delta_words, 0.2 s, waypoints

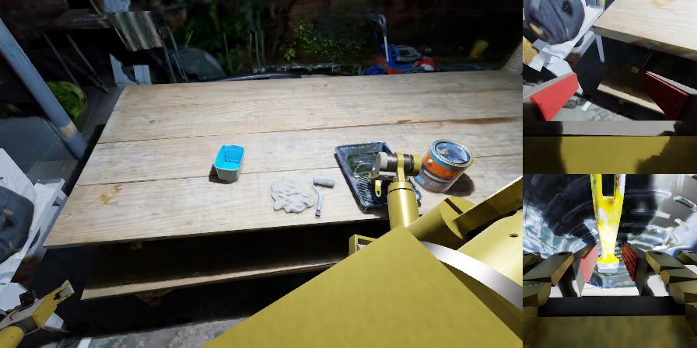R 487 807 660, 17 83 54, -96 3 26, 34. L -646 807 222, -37 68 63, 87 3 48, 83. Base. Head -30 48. Camera 859, 0 76 65, 100 0 0

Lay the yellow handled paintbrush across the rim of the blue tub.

R down 1 open 2 L tipaway 0 B500500500 E500500
